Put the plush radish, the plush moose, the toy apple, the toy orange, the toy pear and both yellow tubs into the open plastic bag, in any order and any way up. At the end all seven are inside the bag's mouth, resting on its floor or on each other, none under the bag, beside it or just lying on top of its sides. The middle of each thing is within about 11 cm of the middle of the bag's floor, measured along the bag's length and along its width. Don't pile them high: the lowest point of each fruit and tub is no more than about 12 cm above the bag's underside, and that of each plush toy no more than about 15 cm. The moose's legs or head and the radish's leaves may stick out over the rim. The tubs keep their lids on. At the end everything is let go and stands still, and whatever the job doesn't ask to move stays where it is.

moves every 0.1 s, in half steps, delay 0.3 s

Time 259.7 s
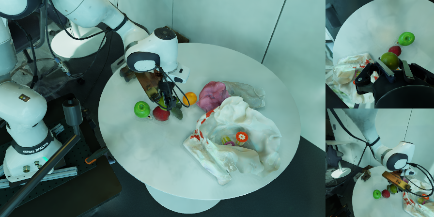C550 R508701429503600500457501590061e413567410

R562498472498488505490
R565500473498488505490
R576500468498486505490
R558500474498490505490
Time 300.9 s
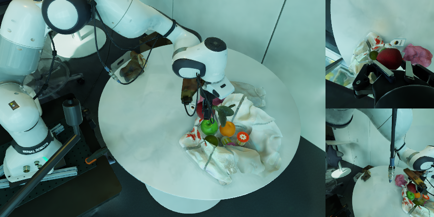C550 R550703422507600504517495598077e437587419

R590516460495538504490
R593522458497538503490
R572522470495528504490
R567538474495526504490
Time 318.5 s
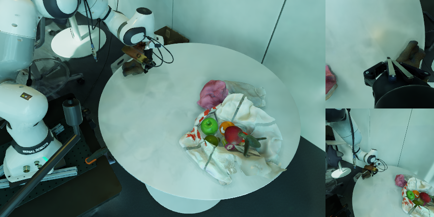C550 R483727509498600501427498568000e415591443

R555474436498496496500
R556474434497496497500
R562472428496496495500
R553476437496498495500
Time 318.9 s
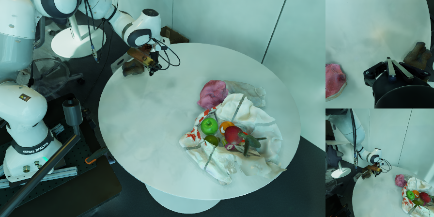C550 R490723500498600501427498568000e417587439

R552476435
R553476433
R560474427
R551478438
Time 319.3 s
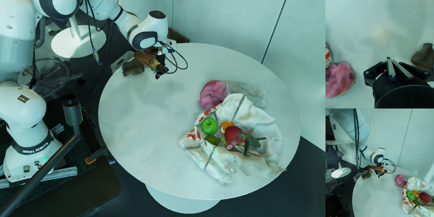C550 R497721492499600502427498568000e420586436

R554476434496496500500
R556478434496496500500
R561476427495496498500
R556480438495496498500
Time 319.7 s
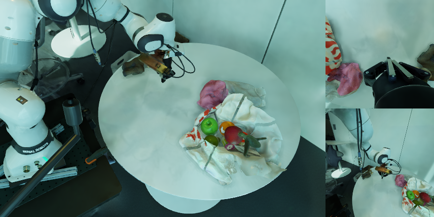C550 R505718481499600502427498568000e423584432

R557480437495496498500
R559480436
R568478430
R562480442
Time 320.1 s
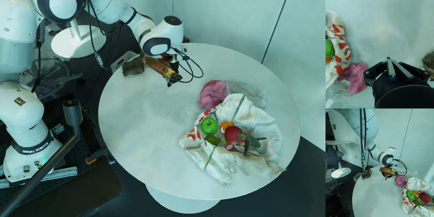C550 R512716472499600502426498567000e425583428

R565480440
R566482438
R573482432
R564486443495496498500
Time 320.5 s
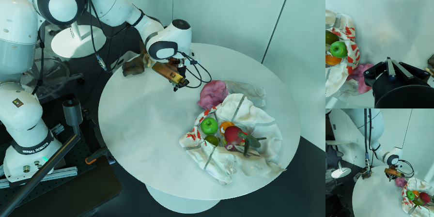C550 R520713462499600502426498567000e428583425

R567490439495496498500
R571494438495496498500
R576496431495498498500
R569500443493498499500
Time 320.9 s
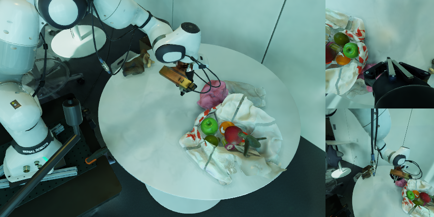C550 R527711453499600502425498566000e431583422

R572504441493498499500
R576506440493498499500
R582508433495498498500
R573508443495498498500
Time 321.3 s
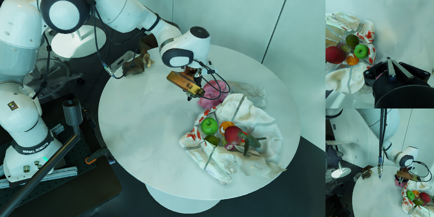C550 R534709443499600502425498566000e435584419

R574514441
R577518442
R579520441
R571520449
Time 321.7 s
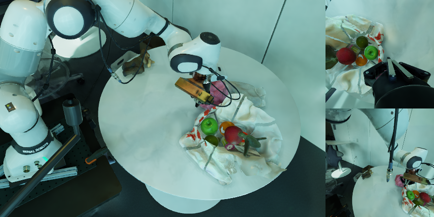C550 R542709434500600502425499566000e439587416

R565530458
R555536471
R548540481
R544540485
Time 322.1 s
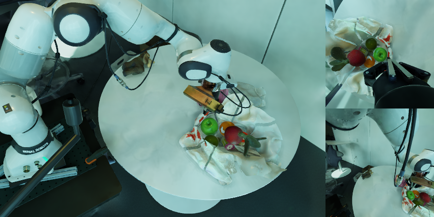C550 R550710424500600501425499566000e444590414

R539534489
R536530493
R534524493
R532522494
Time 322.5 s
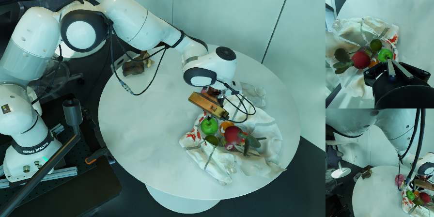C550 R553715421500600501425499566000e447594413

R531522495
R530524493
R527520497
R524516500
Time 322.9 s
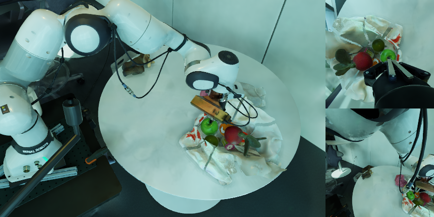C550 R555717419500600501425499566000e449597413

R521512504
R520510506
R518510505
R517510503
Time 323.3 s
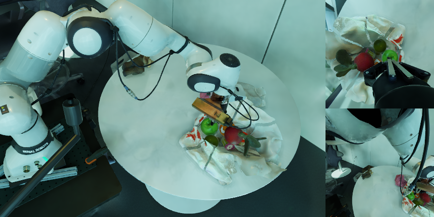C550 R556718418500600501425499566000e450598412

R512508501
R509506500
R504500498
hold
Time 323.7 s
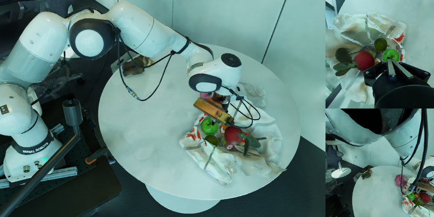C550 R558719419500600500424500565000e451600413

R497496499
R496496500
R496496500
R496496500
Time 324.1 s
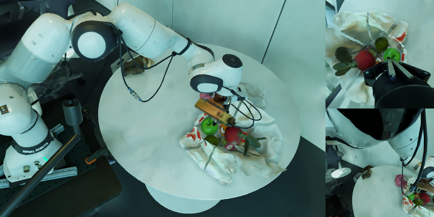C550 R559720419500600500424500565000e452601413

R496496500
R496496500
R496496500
R496496500
R496496500
R496498500
R496498500
R496500500
R496500500
R496500500
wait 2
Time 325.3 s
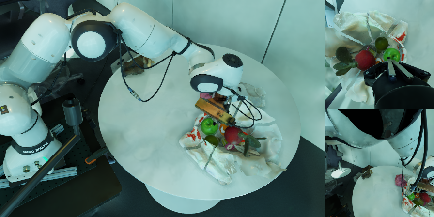C550 R559719419500600500424500565000e451601413

hold
hold
hold
hold
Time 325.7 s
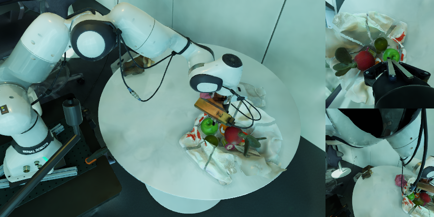C550 R558719419500600500424499565000e451600413

hold
R494478511
R485454524
R468446547500500500540
R452446563499500503540
R440454571499500503540
R446468555497500503540
R444478551496500502540
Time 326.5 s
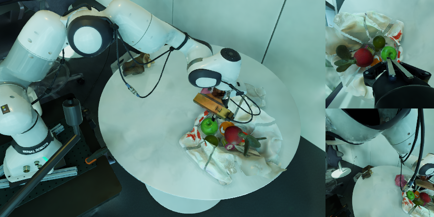C550 R556713425501600501425500566012e448597415

R444484551496500502540
R443486558496502500540
R454488549497502499539
R456490553497502497530
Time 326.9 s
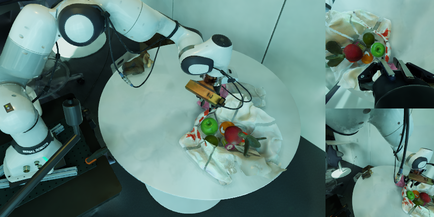C550 R548709435499600501425498566050e442591418

R456492554497500497521
R455494562496500495511
R464494551498500495500
R464496556498502495500
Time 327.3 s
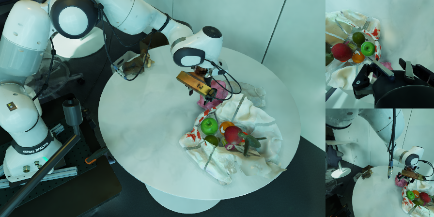C550 R540708445497600501426497567087e437588421

R462498557498502495500
R458498563498502495500
R467498554498500495500
R464498558498500495500
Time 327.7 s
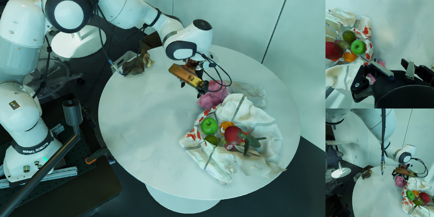C550 R532707455497600501427497568089e433586424

R463500560498502495500
R458500569498502495500
R467500559498502495500
R466502561499500494500
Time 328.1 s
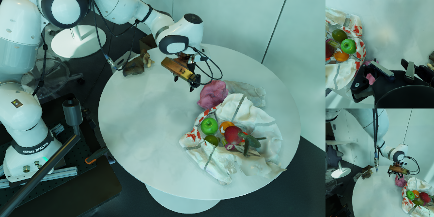C550 R525708464497600500428498569089e429584426

R465504564499500494500
R461504570
R468504560499502494500
R465504564
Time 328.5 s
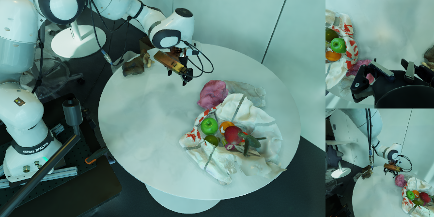C550 R518708474497600500428498570089e426584429

R464506566
R460506573500502496500
R469506562
R468508567
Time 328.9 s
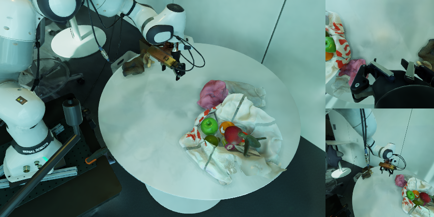C550 R511709484498600500429498571089e422584432

R470512570
R467514578499502494500
R476514568499502494500
R476518574499502494500
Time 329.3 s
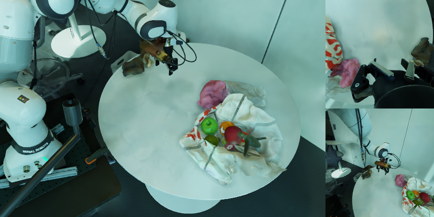C550 R503709493497600500430498572089e419584435

R478520578499500494500
R475524586499500494500
R483522575498500495500
R482524578498500495500
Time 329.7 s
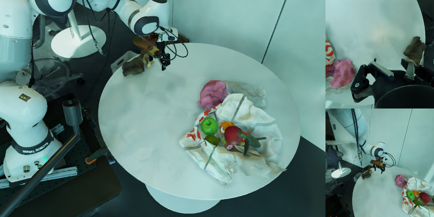C550 R494710502497600501432498573089e416585437

R479526581498502495500
R473528587
R479526575
R477526576
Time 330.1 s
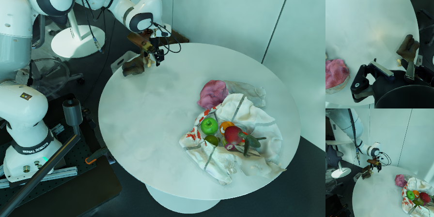C550 R488712512498600501432498574089e414587441

R476528579
R471530583
R475528572497500497500
R479530566
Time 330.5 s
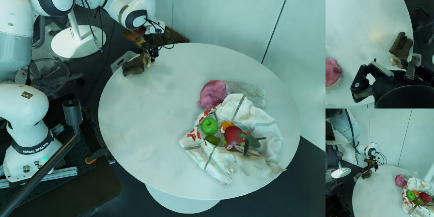C550 R482714521498600501433498574089e412590445

R484530557
R490530551
R494528544
R496526539
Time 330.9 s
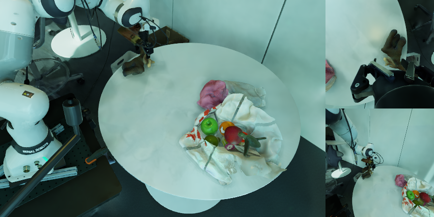C550 R475717532499600501433499574089e410594449

R498524534
R498522529
R500520529
R499518527
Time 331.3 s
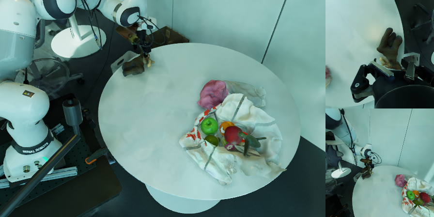C550 R473719536500600501433499575089e409597451

R499518527
R500518524
R502516519
R507514515
